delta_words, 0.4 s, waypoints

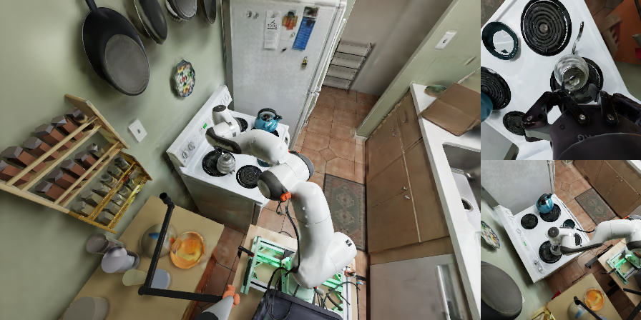R -99 910 706, 2 100 -1, -85 1 -53, 56. Camera 1093, 0 82 57, 100 0 0

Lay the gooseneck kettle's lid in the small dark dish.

R left 2 down 52 near 1 tipaway 1 ccw 1 tipleft 1 close 1
